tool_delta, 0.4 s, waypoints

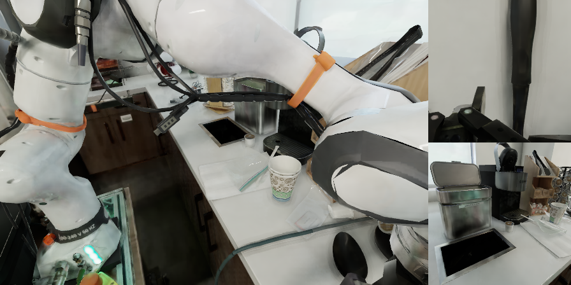R 213 402 122, -1 100 -1, -97 0 22, 88. Camera 487, -4 50 87, 100 9 0

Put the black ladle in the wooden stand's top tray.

R500497499500499500500
